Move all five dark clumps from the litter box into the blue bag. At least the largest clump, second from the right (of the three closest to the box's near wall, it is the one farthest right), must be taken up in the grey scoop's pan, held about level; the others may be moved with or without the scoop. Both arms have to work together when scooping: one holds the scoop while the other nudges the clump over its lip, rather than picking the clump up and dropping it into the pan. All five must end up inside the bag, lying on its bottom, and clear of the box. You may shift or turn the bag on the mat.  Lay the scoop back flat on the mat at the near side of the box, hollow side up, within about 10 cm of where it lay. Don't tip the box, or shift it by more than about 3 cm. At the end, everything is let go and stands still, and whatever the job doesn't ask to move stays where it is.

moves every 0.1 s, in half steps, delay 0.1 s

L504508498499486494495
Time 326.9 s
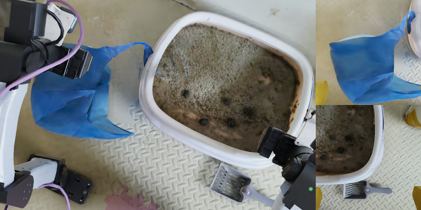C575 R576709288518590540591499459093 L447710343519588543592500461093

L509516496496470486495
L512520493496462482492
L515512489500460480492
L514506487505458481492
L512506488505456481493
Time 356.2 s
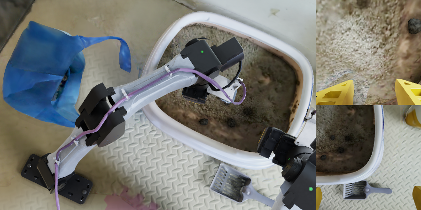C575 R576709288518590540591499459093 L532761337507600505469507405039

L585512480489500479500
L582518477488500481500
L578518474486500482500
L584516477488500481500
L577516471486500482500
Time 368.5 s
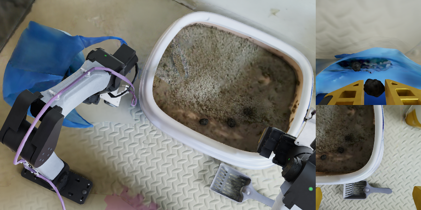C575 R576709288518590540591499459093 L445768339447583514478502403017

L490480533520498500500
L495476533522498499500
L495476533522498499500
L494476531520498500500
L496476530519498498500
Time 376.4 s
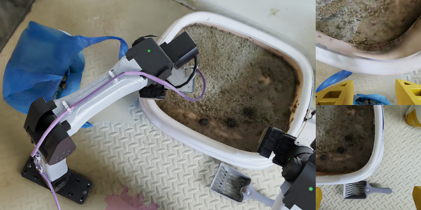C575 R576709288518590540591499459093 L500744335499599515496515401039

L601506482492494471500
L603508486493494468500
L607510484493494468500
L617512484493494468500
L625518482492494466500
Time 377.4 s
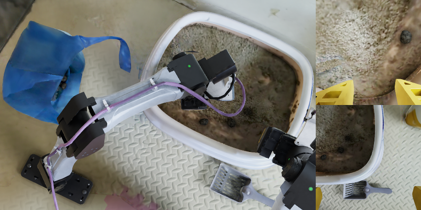C575 R576709288518590540591499459093 L529754331516598513503513401039

L618518479490496467500
L619518478490496467500
L610512478491498469500
L612514477491498469500
L612514477491498469500
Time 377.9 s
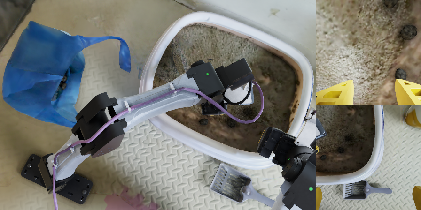C575 R576709288518590540591499459093 L544762329524596512507511401039

L614516476491498469500
L611518475489498470500
L604512474489498470500
L601506476489498470500
L591504478492500471500
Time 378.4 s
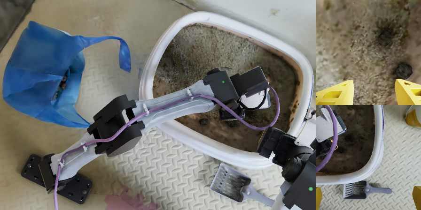C575 R576709288518590540591499459093 L557767328531594512509510401039

L585506480492502473500
L571516482492502477500
L561524484493502479500
L549526483492502482500
L544528481492502482500
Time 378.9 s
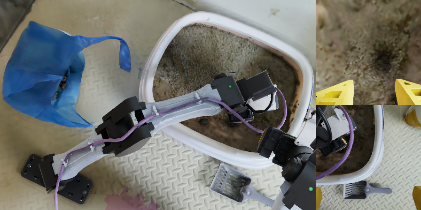C575 R576709288518590540591499459093 L564772328536592513511509401039

L536530478490504487500
L532530477490504487500
L532526477490504487500
L532526477491504489500
L529522476491504489500
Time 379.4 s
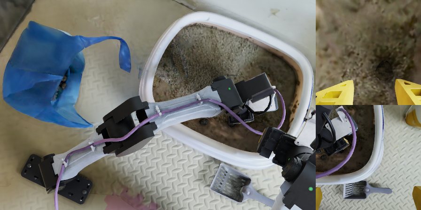C575 R576709288518590540591499459093 L565776328538592513512509401039

L529522476491504489500
L526528475489504490500
L526524475490504491500
L529518476489504490500
L529516476489504490500
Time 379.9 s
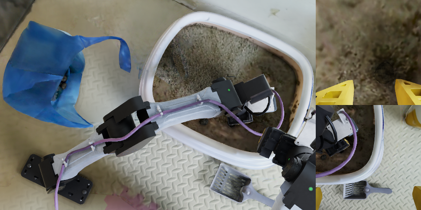C575 R576709288518590540591499459093 L565778328538592513512509401039

L529514476491504489500
L527512477491504489500
L526514475490504491500
L523512479490504493500
L517508484493502494500
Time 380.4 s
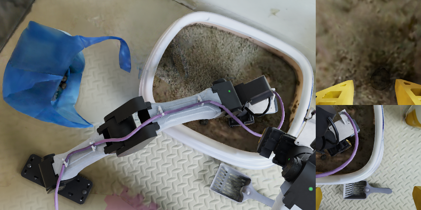C575 R576709288518590540591499459093 L567780326540591510511507401039

L511504491
L507504495
L501504497
L497504499
L498504501
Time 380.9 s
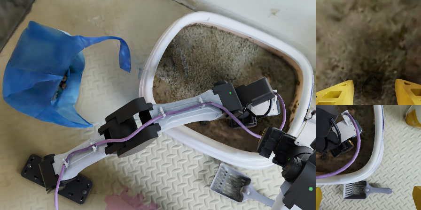C575 R576709288518590540591499459093 L568780325543590509511505401039

L497504499
L497504499
L497504499
L498504501
L497504499
L497504499
L496504500
L496504500
L496504500499500503495
L496504500499500503495
L496504500499500503492
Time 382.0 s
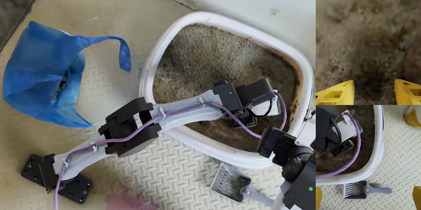C575 R576709288518590540591499459093 L569780325543590509511505401035

L496504500499500503492
L496504500499500503492
L495504498499500503492
L495504498499500503492
L493504499499500503492
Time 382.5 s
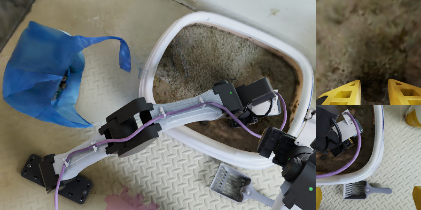C575 R576709288518590540591499459093 L569780325543590509511505401022

L493504499499500503492
L495504498499500503492
L495502498499500503495
L496502500501500502495
L490484498500500504506
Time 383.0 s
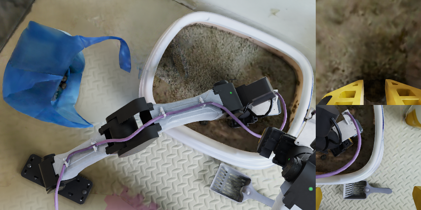C575 R576709288518590540591499459093 L569780325543590509511505401018

L485464496499500507500
L488440497
L498416501500500500500
L496410506504502494500
L484412509508504492500
